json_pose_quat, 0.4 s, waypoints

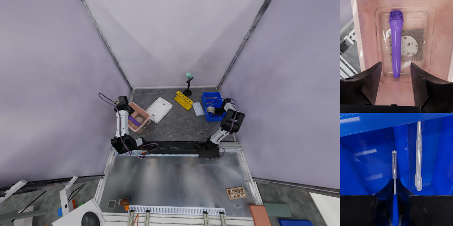R 326 -437 47, 25 21 -94, 97 -10 23, 5. L 247 423 199, 35 45 -82, 78 -63 -1, 50. Camera -164 12 955, 49 4 -87, 1 -100 -4
{"right": {"position": [0.326, -0.437, 0.047], "rotation": [0.006, 0.722, 0.672, 0.166], "gripper": 0.005}, "left": {"position": [0.247, 0.423, 0.199], "rotation": [0.133, -0.862, -0.409, -0.267], "gripper": 0.050}}

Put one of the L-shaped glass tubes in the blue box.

{"right": {"position": [0.322, -0.436, 0.043], "rotation": [-0.003, 0.726, 0.667, 0.166], "gripper": 0.000}, "left": {"rotation": [0.132, -0.862, -0.409, -0.267]}}
